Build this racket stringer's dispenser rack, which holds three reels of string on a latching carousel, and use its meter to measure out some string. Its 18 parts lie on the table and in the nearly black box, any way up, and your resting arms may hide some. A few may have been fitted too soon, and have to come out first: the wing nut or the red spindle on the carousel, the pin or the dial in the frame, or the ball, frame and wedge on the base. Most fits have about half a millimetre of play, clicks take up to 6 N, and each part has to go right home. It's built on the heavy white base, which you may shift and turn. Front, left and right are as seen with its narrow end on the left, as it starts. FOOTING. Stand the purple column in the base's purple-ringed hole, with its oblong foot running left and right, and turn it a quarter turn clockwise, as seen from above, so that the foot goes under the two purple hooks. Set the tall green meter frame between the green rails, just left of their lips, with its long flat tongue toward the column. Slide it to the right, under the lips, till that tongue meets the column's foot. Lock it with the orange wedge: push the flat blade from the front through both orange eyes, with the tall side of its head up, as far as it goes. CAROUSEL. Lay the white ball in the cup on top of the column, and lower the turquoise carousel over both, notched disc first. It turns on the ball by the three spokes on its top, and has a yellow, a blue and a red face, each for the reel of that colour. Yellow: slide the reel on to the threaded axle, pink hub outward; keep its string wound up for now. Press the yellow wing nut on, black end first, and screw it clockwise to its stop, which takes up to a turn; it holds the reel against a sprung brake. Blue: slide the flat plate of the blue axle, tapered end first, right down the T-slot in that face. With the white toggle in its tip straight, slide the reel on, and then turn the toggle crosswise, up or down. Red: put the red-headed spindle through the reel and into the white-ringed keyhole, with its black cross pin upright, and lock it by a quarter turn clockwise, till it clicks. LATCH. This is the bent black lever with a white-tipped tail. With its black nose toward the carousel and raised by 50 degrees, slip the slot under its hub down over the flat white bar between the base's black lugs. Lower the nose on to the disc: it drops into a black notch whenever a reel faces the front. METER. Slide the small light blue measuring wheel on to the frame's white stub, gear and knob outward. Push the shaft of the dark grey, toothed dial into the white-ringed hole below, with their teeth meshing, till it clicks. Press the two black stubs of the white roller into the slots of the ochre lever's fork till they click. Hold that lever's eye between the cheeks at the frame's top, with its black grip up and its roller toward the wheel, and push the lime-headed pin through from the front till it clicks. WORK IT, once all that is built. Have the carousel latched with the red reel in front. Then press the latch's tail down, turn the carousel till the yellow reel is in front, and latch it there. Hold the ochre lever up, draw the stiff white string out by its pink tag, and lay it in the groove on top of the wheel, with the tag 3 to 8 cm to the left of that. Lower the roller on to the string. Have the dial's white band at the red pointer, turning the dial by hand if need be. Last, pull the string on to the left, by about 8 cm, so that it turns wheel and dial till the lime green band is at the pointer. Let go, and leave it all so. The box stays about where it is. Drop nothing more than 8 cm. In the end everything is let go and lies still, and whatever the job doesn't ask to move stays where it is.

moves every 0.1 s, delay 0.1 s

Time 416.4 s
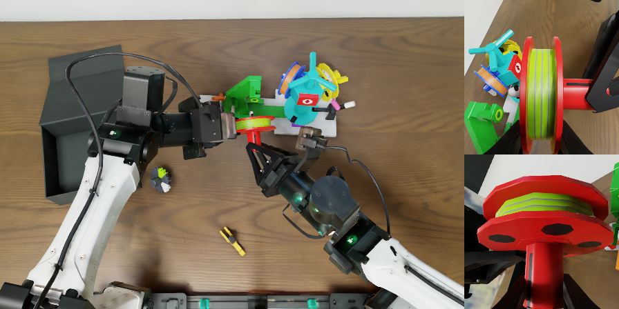C570 R506667316435516574556577532023 L500663322585547524511529405021

R498499499
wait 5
L497498504501499500490
L494497507502498500490
L493495510503497500490
L494495508503497500490
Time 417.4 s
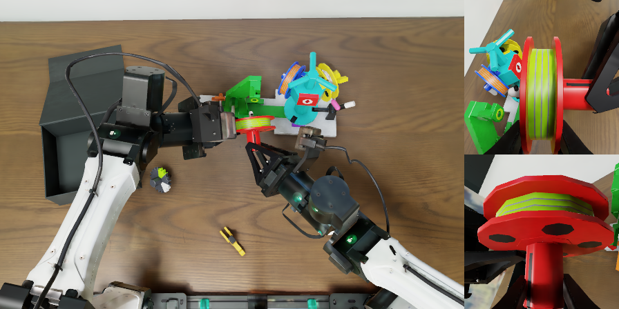C570 R506667316435516574556576533023 L500663322585547525511530405021

L495496508502497501514
L495497508502497501514
L495497508502497501512
L495497508502497501500
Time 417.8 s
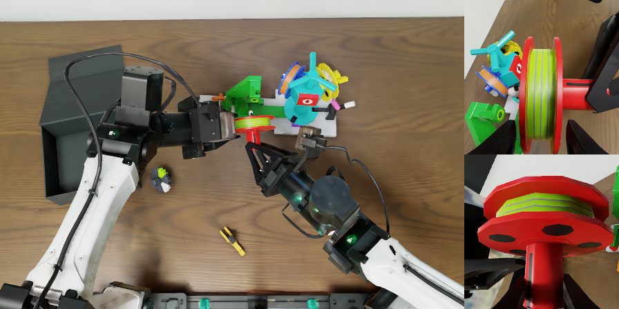C570 R506666316435515574555576533023 L500662322585546525511530405034

L495497508502497501500
L495497508502498501500
L498498504
L502500501501500501500
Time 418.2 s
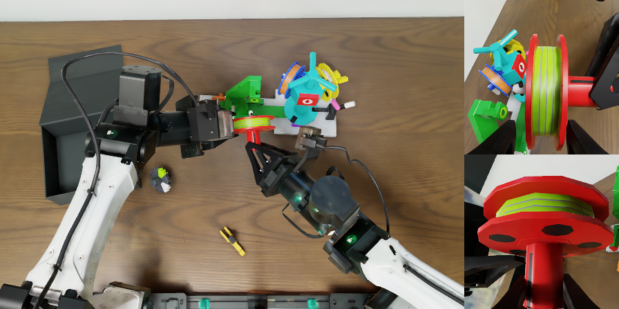C570 R506666316435515574555576533023 L499662323585546526512530406034

L504503497499502501500
L506504495498503500500
L506504494498503500500
L505504495498502500500
L505504495
L505505495498502500500
L505505495
L505504495
L504504495
L504505496
L503504496
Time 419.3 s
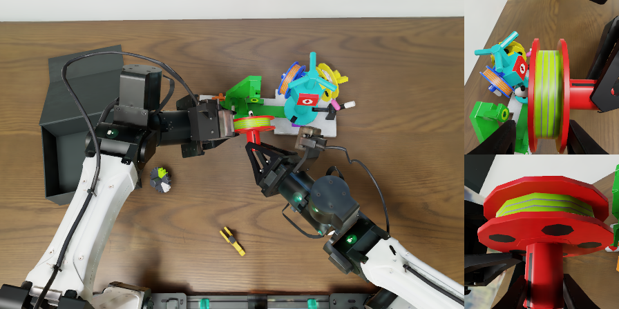C570 R506667316435515574555576533023 L500662323585546526512531406034

L502504497
L500504498
L500504498
L500504499
L500504499
L500504499
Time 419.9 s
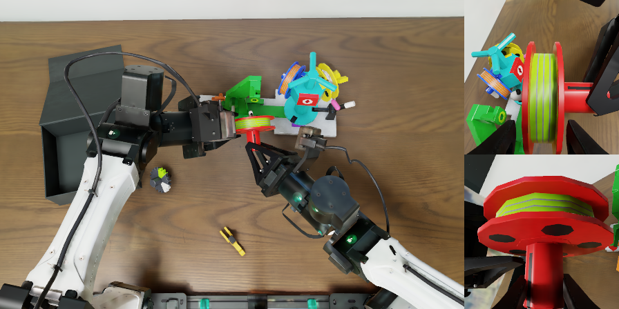C570 R506667316435515574555576533023 L500662322585546525511530405034

L500503499
L500502500
hold
hold
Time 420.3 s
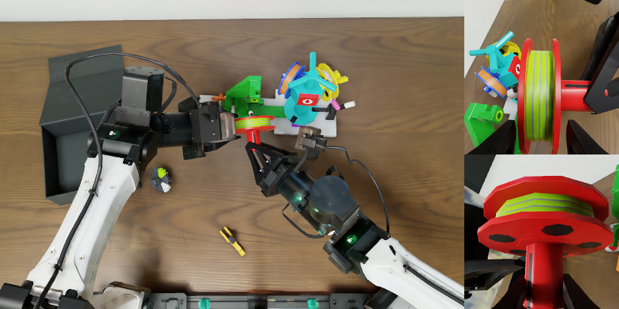C570 R506667316435515574556576533023 L500662322585546524511530405034

L489490503502499500500
L479479505504498499500
L477472508507498499500
L469469507508495500500
L463471501506493501500
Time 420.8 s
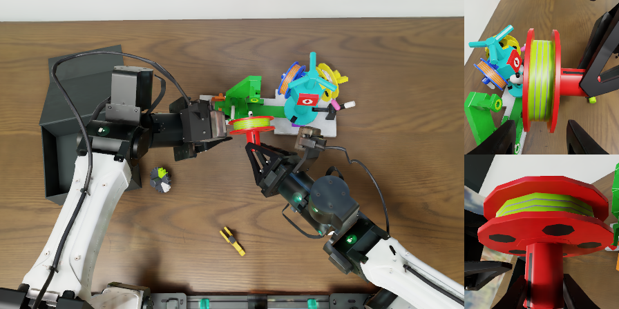C570 R506667316435516574556576533023 L495661321585548524512525404034

L468474500506494501500
L472484499504491503500
L473498497499487506500
R507514500497501498490 L471505496496483507500
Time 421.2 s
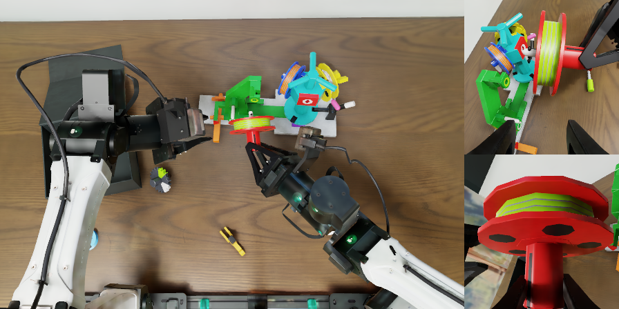C570 R506667316435516574556576533023 L486659320582550528519523404034

R514527500494503495490 L470509496493481507500
R519539499491503493490 L471509497492481506500
R526547502489505492490 L470508497492480506500
R530546504488505493490 L469508497492479506500
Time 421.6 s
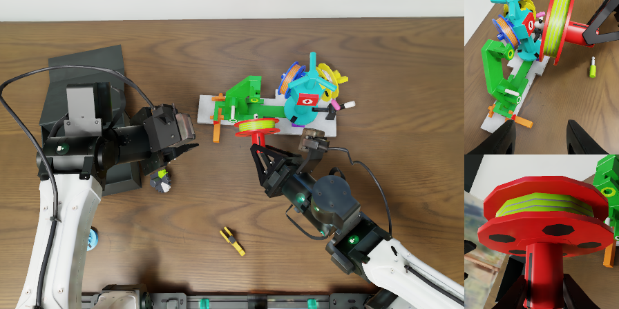C570 R510672317438521575559575528023 L479662317574557536531517407034

R528541504489504494490 L470507497492479506500
R528542503488504495490 L471506497493479505500
R528543502487503495490 L472507497493479505500
R530547501486504495490 L471507496493479504500
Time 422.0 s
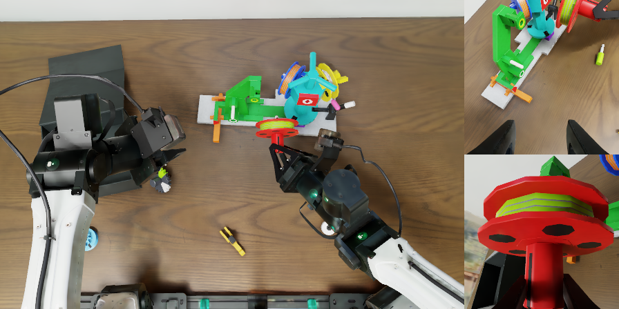C570 R520681320446530578565574516023 L473664315565563542546511412034

R530548501485504495490 L472506496493480504500
R531549500484504496490 L473506495494480503500
R531547500484504496490 L475505495494481503500
R522531510489502498490 L475506494494480503500
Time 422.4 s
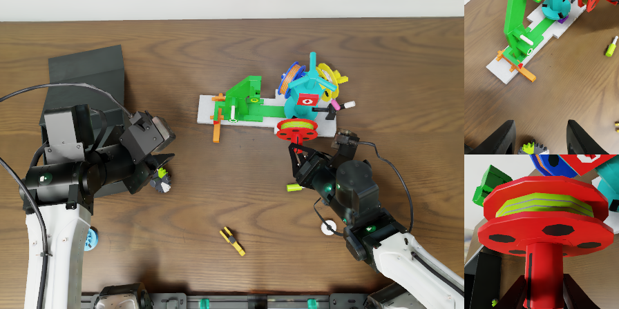C570 R531691324454541579568573502023 L467667313557568547560506420034

R512515520495500499490 L474506494494480503500
R505502525 L475506494495481503500
R499493520502497501490 L473506493494478503500
R497496510502497500490 L471508491494476503500
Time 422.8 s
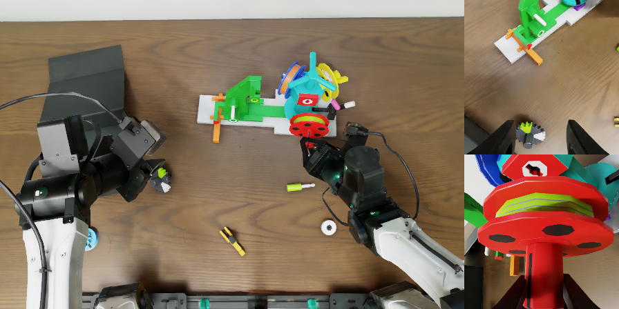C570 R537695330458547578569572494023 L462669310548572551571502430034

R496503502499497500490 L466509490493473503500
R498505501 L464510490493472504500
R497504502 L463510490493471504500
R498504502 L465509491494473504500
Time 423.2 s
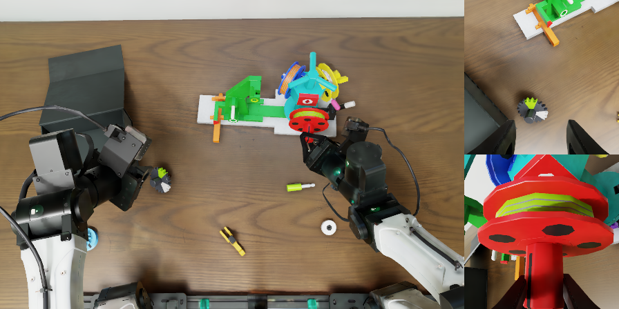C570 R536694331457545578569572496023 L455672307535576554585499447034

R499503501 L471506493496477503500
L474505493497480503500
L477505493498482503500
L478504494498484503500
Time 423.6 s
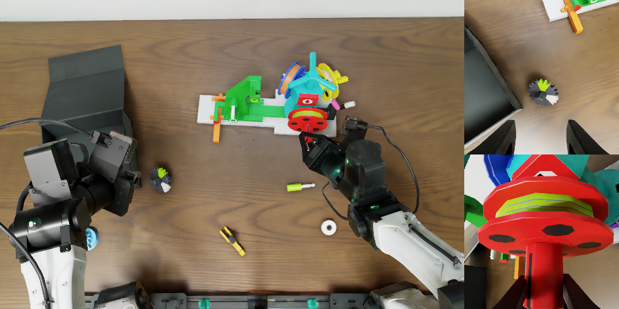C570 R536695331456546577569572496023 L448675304524579556593498463034

L480503495498486503500
L481502496499486503500
L482502495499487503500
L482502495499487503500
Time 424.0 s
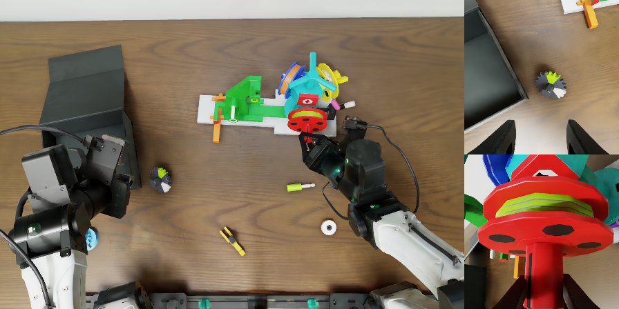C570 R536695331456546577569572496023 L445677303518581556596497472034

L482501496500488503500
L485500496500490503500
L487499498500492503500
L489498499501493503500
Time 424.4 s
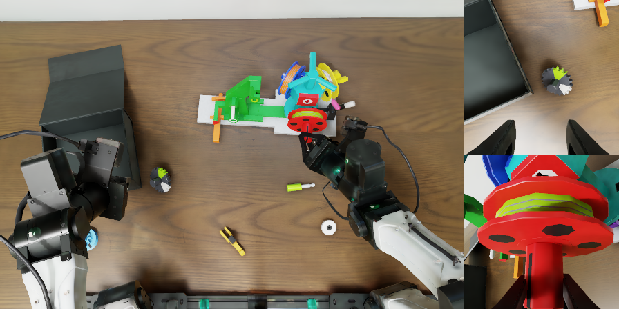C570 R536695331456546577569572496023 L443678302514582556598498478034

L490498499501494503500
L490498499501494503500
L491498499501495503500
L492498500501496502500
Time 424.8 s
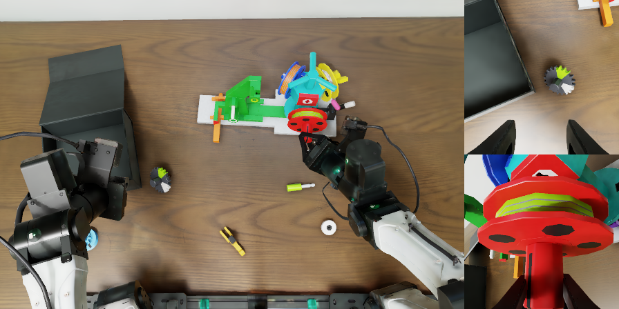C570 R536695331456546577569572496023 L442678301512582556598499481034

L494499500501497501500
L497499500
hold
hold
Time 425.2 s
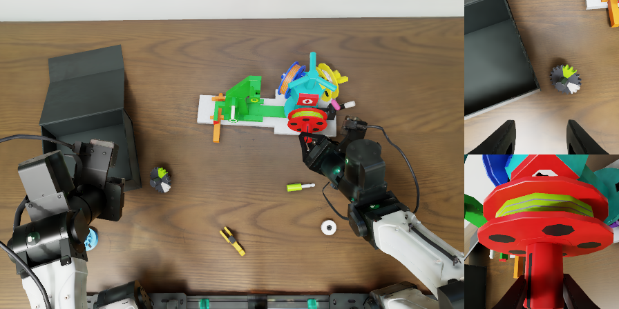C570 R536695331456546577569572496023 L441677301509582556599500484034

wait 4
R501500503
R502500506
R502500507500501499490
R501500507
R501500508
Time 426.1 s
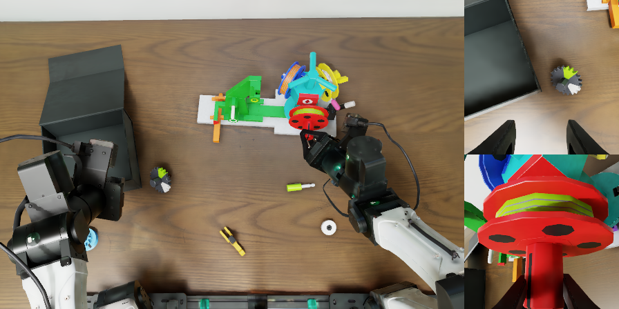C570 R536695333457547577569572495023 L441677301509582557599500484034

R501501507
R500500505
R499499502
hold
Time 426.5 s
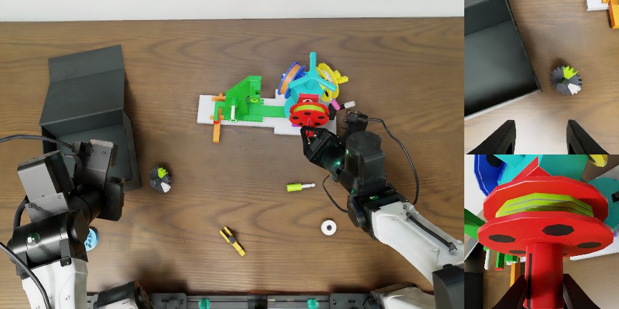C570 R537695335458547577570572494023 L441677301509582557599500484034

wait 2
R498499502501499499490
R497499503
R497499503
R497499501
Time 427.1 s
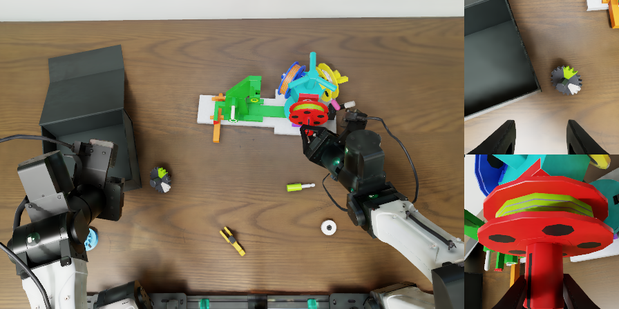C570 R537695336458547577570571495023 L441677301509582557599500484034

R497499500
R498499500
R498499500
R497499499
R498500499
R499499500
R498500499
R497500499500499500490
R497500499
R497500499
R498500499
R498500499
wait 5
R500500501
R501501501
R501501503
R501502504
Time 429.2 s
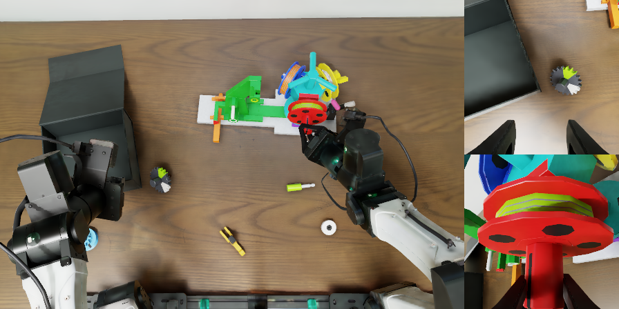C570 R536695336457547577570571496023 L441677301509582557599500484034

R501500504
R502500503
R503500502
R503501501
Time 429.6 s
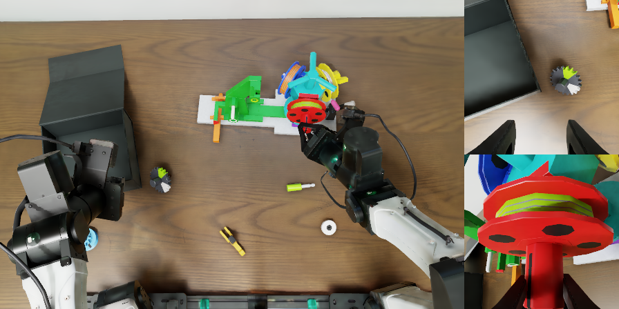C570 R536695337457547577570571496023 L441677301509582557599500484034

R502501501
hold
R502500504
R503499506500502500490
R503499506
R504499507
R505498508501503500490
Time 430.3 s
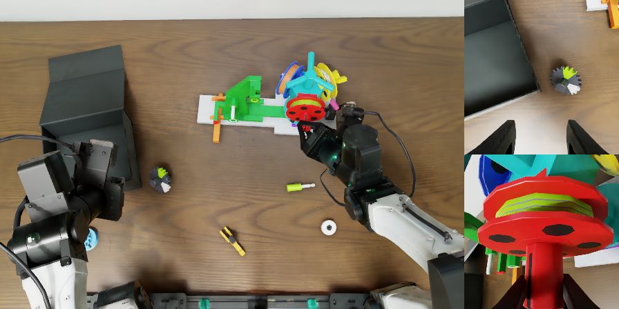C570 R535695338457547577570571496023 L441677301509582557599500484034

R505498509501503500490
R504498506
R504498504
R504498503
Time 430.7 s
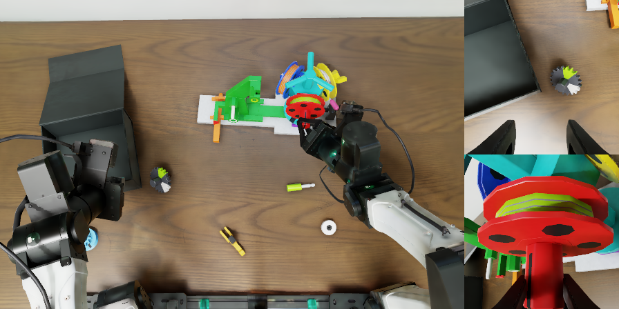C570 R535695340457547577570571496023 L441677301509582557599500484034

R504498503
R504498503
R503498502
R503498502
R502498502
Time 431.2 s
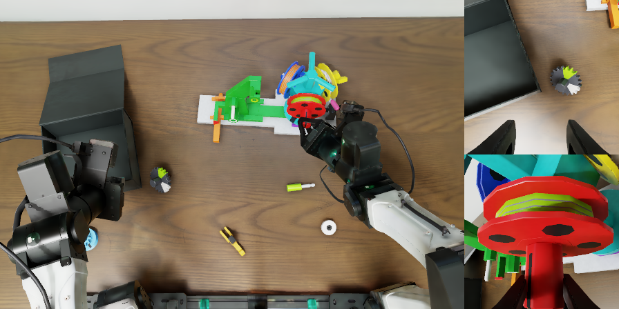C570 R536695340458547578571571496023 L441677301509582557599500484034

R501498501
R501498501
hold
hold
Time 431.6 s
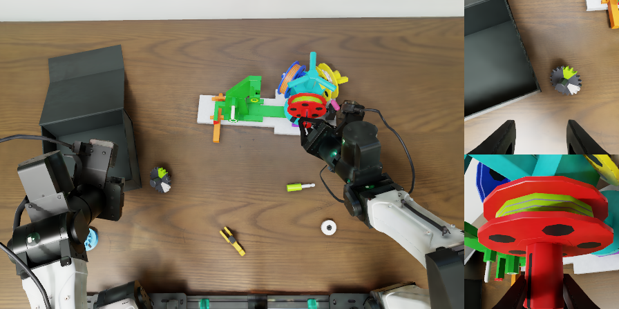C570 R536695340458547578570571495023 L441677301509582557599500484034

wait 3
R502507495498500507490
R502514491496500512490
R502519487495500513490
R502518487495501517490
R502517488495501520490
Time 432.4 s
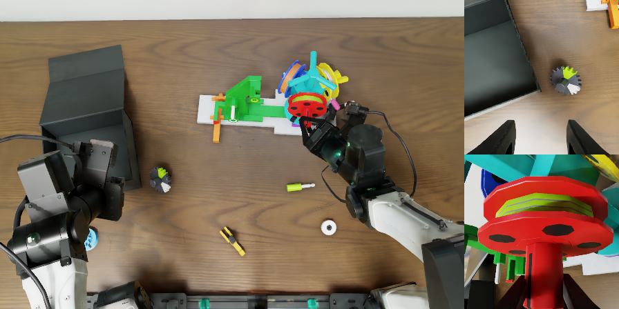C570 R536695340454542579563577496023 L441677301509582557599500484034

R501516488495500523490
R501515488494500525490
R501516486493500526490
R501518485492500526490
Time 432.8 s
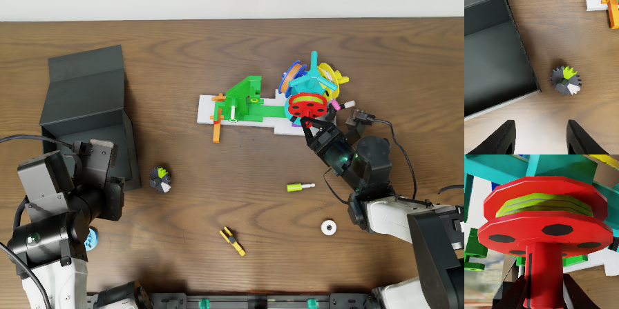C570 R536695340446527580544590499023 L441677301509582557599500484034

R499509493494500518490
R497500502497499511490
R498500502497499505490
R499502501498499502490
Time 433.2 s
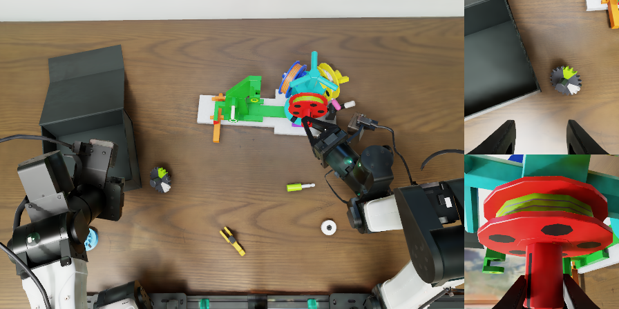C570 R536694340442514580523597499023 L441677301509582557599500484034

R500502500
R500502500
R501502500
R501502500
R501502500
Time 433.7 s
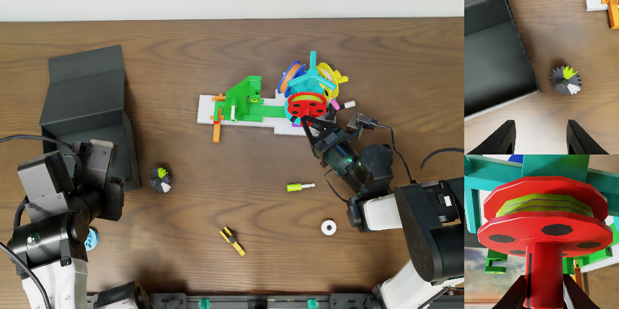C570 R536694341441514580522598499023 L441677301509582557599500484034

R500502500
R501502500
R501502500
R494494495501498500522
R487487491503495501522
R493493493502497500518
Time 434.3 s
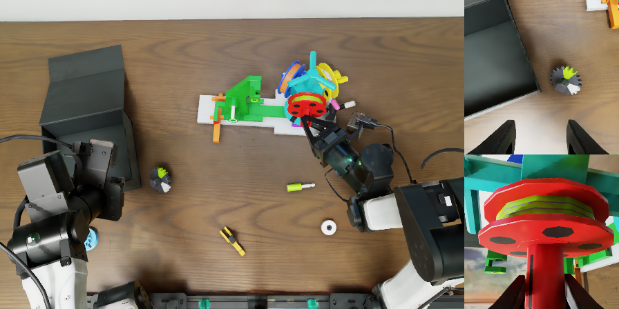C570 R536693341441514580522598499034 L441677301509582557599500484034

R500504495499499500500
R500508495
R498508494
R498497501498497493500
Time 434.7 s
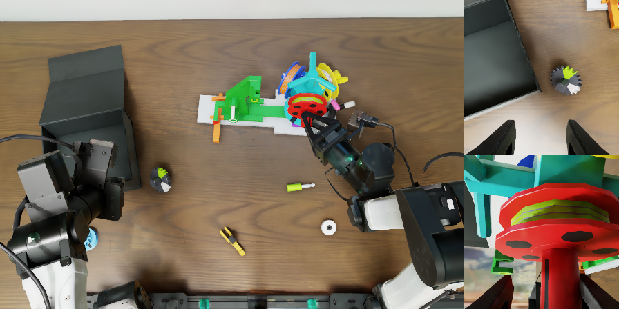C570 R536692341441513580522598501043 L441677301509582557599500484034

R498486509499496486500
R494477506504496480500
R489474500508495477500
R490489495505496474500
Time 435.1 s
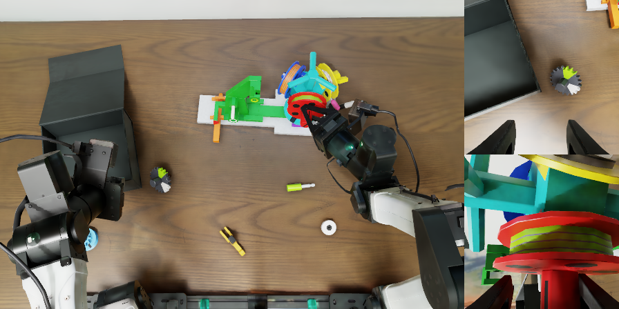C570 R536691344444527578534594492043 L441677301509582557599500484034

R491489495506496474500
R493488497506497474500
R494488497506496475500
R494488498506496475500
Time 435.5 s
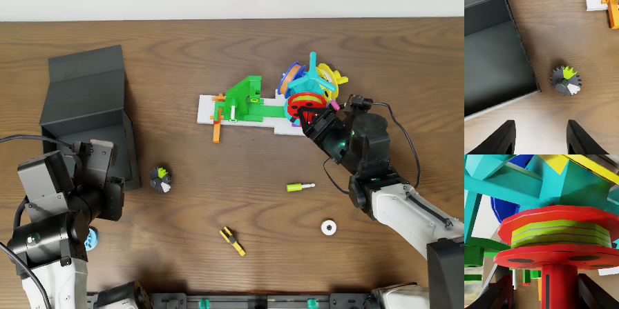C570 R536691343452543576558581490044 L441677301509582557599500484034

R494488498505496475500
R495489498504497475500
R496489498504497475500
R497495498503497477500
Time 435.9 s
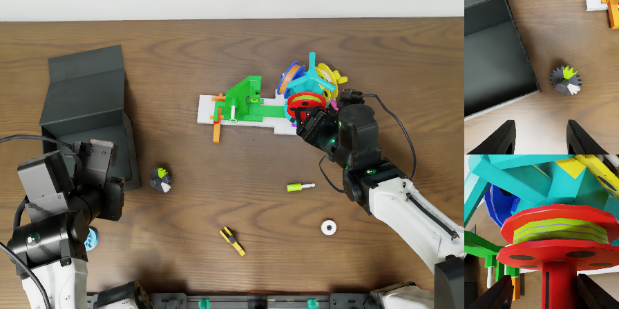C570 R536691342464556575577564490044 L441677301509582557599500484034

R498500498502497479500
R498504497501497483500
R498506497500498487500
R499511494497498484500
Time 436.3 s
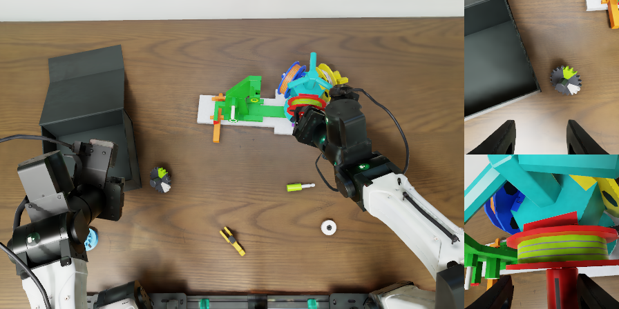C570 R536690343474561575587548491044 L441677301509582557599500484034

R500515492495498480500
R498513494496498484500
R500514495497498482500
R502515494495498480500
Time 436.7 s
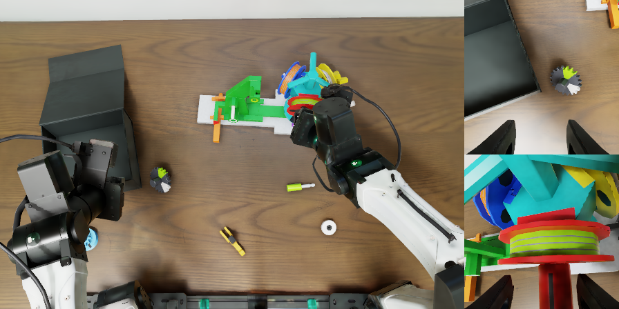C570 R537691342484566573594533490044 L441677301509582557599500484034

R501515494496498483500
R500511495497498482500
R499509495496498479500
R498508496496498476500
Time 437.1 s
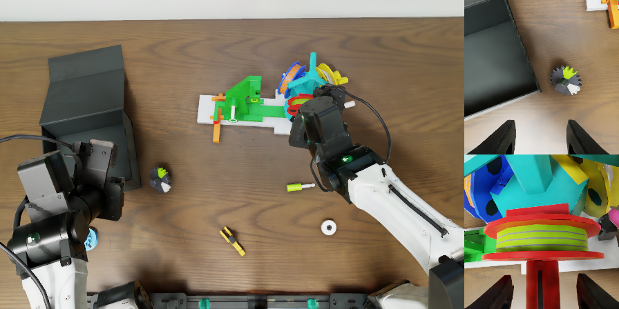C570 R538693341496570571598516489044 L441677301509582557599500484034

R500507497497498475500
R502508497497498474500
R502507497497498473500
R501507497498499480500
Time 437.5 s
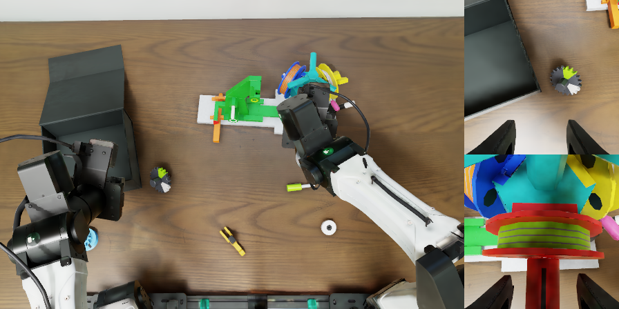C570 R537693341510572569599495490044 L441677301509582557599500484034

R501506497499499487500
R501507496499499493500
R499508495498499495500
R498510494497498497500
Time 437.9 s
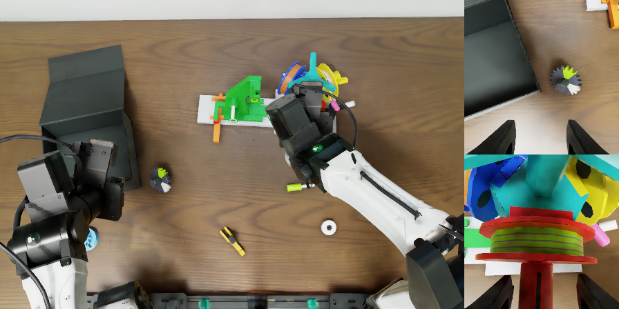C570 R538692342521569569598481490044 L441677301509582557599500484034

R497510494497498497500
R497509495497498498500
R499508495498499498500
R500506497
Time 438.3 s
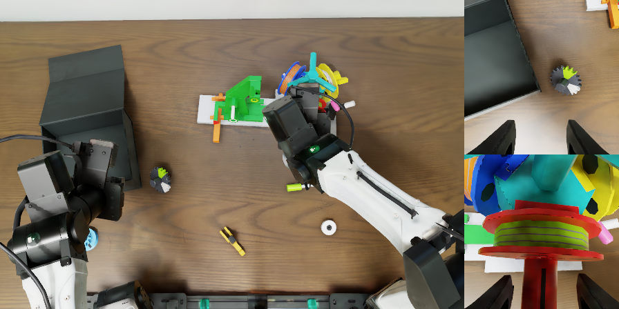C570 R537693341521570569597479491044 L441677301509582557599500484034

R501505497
R502505497
R502504497
R502504497
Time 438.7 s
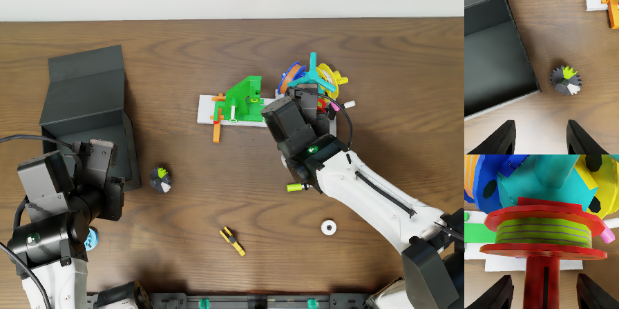C570 R537694341522570568597478492044 L441677301509582557599500484034

R501503498
hold
hold
hold
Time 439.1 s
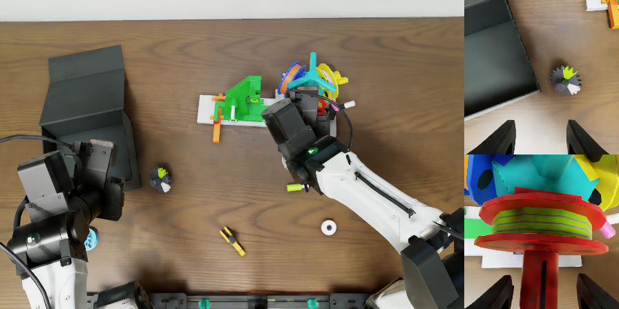C570 R538695340522570568597477492044 L441677301509582557599500484034

hold
R499500500501500494500
R498501498501500488500
R499502499501501483500
R501499501502502481500
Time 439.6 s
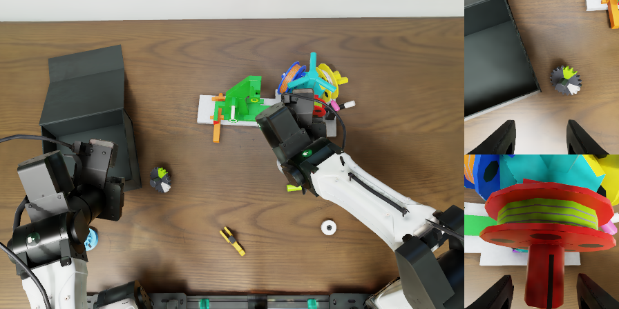C570 R537697339526569568595471493044 L441677301509582557599500484034

R502493505504503481500
R501487508506503482500
R500487508506503482500
R500488507506503482500
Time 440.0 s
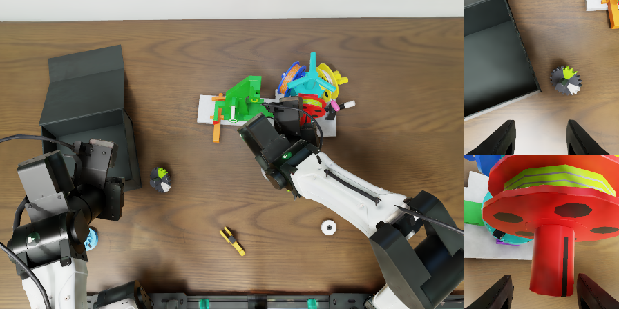C570 R537699337540562567587452492044 L441677301509582557599500484034

R500488507506502482500
R500488507506502482500
R500487507505502487500
R499488507505502493500
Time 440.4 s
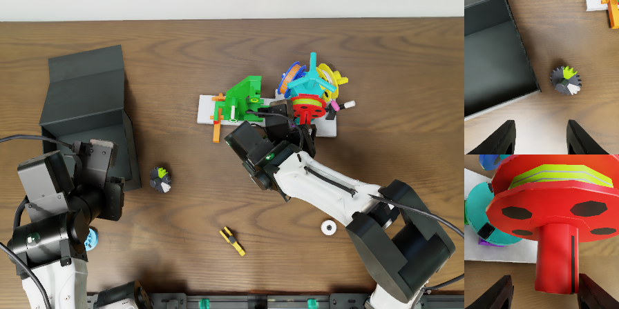C570 R538699337552552568576436491044 L441677301509582557599500484034

R499488507505502498500
R497489507504501500500
R497491506503501500500
R496491506
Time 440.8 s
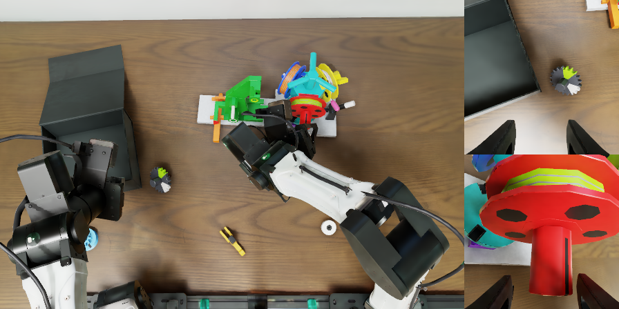C570 R538698338555548569573432489044 L441677301509582557599500484034

R497494504
R498497502
hold
hold
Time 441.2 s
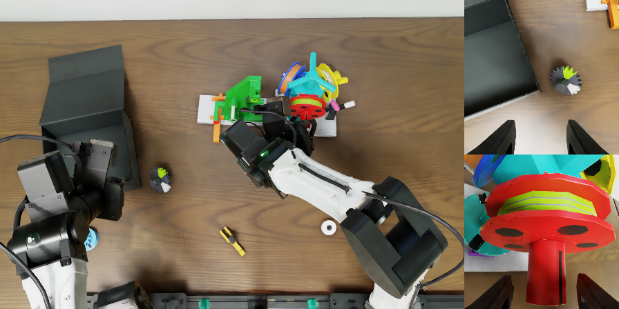C570 R537696339555546569573432487044 L441677301509582557599500484034

hold
hold
R500500500500500501460
R500500500500500500460
